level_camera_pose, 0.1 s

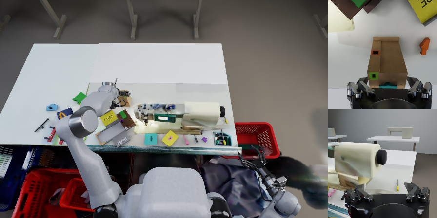R 432 982 225, -34 29 90, 94 1 35, 88. L -309 1070 641, 4 87 49, -100 0 9, 87. Camera 1171, -2 90 44, 100 2 0
R608746306466529590594501535088 L423767410504587549400500509087

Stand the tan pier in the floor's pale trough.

L423767410504587549400500509047
